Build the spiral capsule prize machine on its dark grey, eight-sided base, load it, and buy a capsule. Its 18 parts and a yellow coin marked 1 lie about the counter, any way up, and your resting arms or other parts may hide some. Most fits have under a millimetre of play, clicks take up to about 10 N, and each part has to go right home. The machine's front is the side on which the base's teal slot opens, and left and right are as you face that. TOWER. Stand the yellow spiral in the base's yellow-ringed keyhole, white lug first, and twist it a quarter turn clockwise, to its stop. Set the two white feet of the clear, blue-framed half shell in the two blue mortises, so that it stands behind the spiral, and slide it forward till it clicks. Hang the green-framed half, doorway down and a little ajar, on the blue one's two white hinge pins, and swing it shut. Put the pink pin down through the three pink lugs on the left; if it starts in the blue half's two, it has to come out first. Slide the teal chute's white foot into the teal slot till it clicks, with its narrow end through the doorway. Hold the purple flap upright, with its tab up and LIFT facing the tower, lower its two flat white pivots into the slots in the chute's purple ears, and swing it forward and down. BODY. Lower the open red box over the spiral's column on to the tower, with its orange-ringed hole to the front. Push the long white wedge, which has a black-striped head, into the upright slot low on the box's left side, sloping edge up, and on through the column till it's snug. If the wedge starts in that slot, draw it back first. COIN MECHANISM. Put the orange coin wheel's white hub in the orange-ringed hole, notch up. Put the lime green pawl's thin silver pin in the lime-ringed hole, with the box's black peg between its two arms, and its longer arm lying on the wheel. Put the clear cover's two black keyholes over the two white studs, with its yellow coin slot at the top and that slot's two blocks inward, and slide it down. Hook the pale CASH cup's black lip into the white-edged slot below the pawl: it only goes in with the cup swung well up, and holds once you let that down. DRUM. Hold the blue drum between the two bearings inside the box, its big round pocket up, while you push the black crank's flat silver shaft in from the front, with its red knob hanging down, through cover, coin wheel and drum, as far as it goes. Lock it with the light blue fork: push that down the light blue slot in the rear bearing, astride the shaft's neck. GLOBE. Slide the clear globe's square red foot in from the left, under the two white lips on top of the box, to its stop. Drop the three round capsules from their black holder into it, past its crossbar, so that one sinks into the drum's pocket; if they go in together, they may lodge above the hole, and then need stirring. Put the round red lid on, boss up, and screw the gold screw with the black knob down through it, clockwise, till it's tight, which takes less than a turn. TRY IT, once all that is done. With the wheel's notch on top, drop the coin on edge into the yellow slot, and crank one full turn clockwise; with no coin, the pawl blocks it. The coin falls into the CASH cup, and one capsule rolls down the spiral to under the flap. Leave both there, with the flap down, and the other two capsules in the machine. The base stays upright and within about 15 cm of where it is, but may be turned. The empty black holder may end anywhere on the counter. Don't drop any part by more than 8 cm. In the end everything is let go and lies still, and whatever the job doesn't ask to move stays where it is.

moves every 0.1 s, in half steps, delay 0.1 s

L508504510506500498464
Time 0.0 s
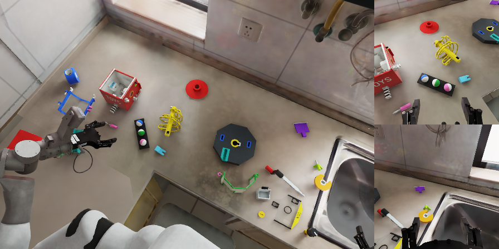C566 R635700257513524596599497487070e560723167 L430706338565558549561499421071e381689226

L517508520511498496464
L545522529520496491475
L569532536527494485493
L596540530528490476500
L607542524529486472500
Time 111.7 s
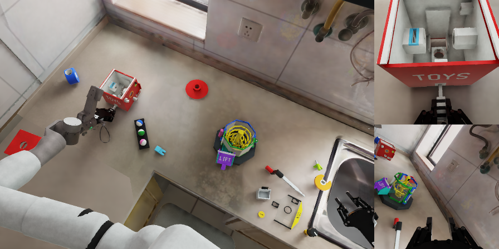C566 R614693280452505588571444542027e604663160 L416753381532570564590500456014e372661275

L496500495502500499490
L496502495506500498490
L496504493506500498490
L495506491506500498490
L496504493508500498490
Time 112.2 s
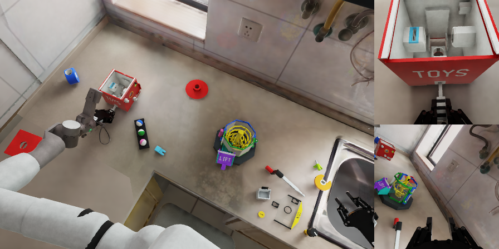C566 R614693280452505588571444542027e604663160 L415753381533567566589500455014e371661274

L496504495
L497502497
hold
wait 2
L499500496492498502490
L498500494487496506490
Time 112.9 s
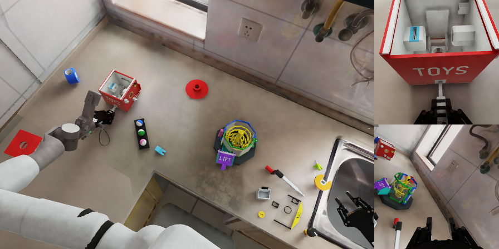C566 R614693280452505588571444542027e604663160 L415753380533567567590500456014e371661273

L499498496493496504490
L498500494
L496500495
L496500493
L496502495
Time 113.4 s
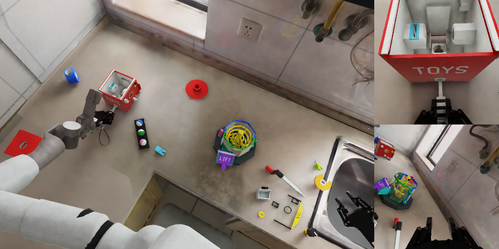C566 R614693280452505588571444542027e604663160 L414753379531569565590500457014e371660273

hold
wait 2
L500502500498500501514
L500500500498500501512
L500500500499500498510
hold
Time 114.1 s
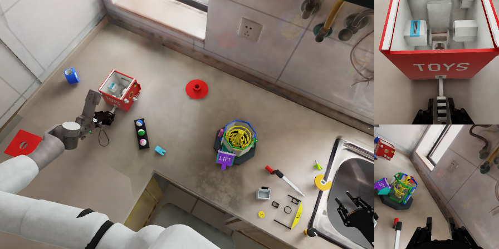C566 R614693280452505588571444542027e604663160 L414753378531570565590500457024e371660272

hold
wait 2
L499496496
L498492492
L492478484
L489470474503500501500
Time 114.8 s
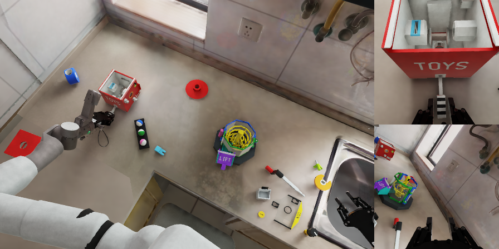C566 R614693280452505588571444542027e604663160 L413752377531570564590499457024e371660270

L486452471508498499500
L490440470511500496500
L519420500522502489500e498474461
L549406528532502483500e501478489
L574414539527506485500
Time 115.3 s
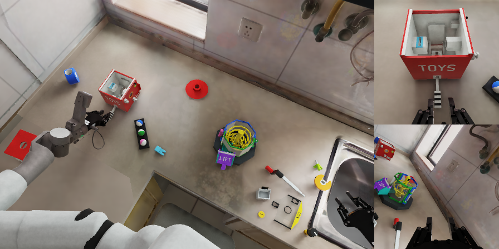C566 R614693280452505588571444542027e604663160 L414737374534560573590500457024e369657259

L584426538517508486500
L579444548509504495500
L567464550503498501500
L547486539e509498554
L526498529503500501500e507494542
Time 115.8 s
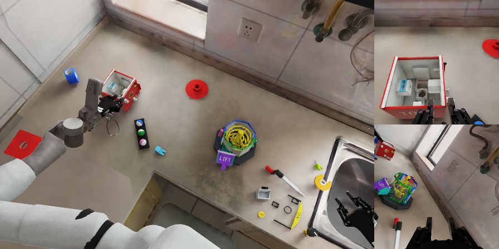C566 R614693280452505588571444542027e604663160 L431724384539550577590499456024e370658267

L502508514
L502502506
hold
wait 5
L507510515
L514518529
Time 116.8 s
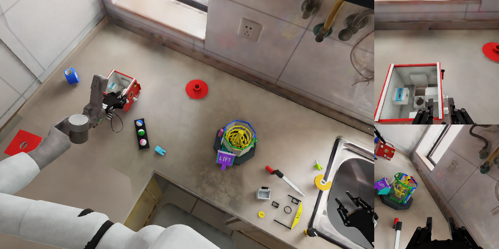C566 R614693280452505588571444542027e604663160 L433724387538550578590500456024e371658272

L516524530
L514522529
L513520525
L512520523
L506514513
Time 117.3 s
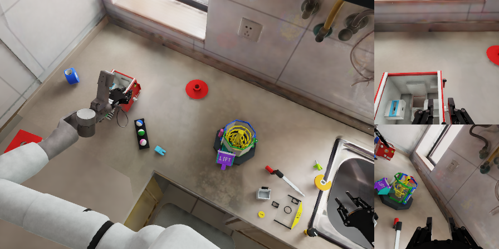C566 R614693280452505588571444542027e604663160 L437729395538550578590500456024e374660280

L501506504
L497502499500498500476
L499502498500500500476
L501504497500500500486
L501504497498500501492
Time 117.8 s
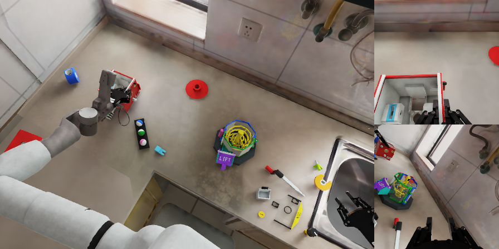C566 R614693280452505588571444542027e604663160 L437730396538550578590500457008e374660283

L501502497498500501492
L501502497500500500492
hold
hold
hold
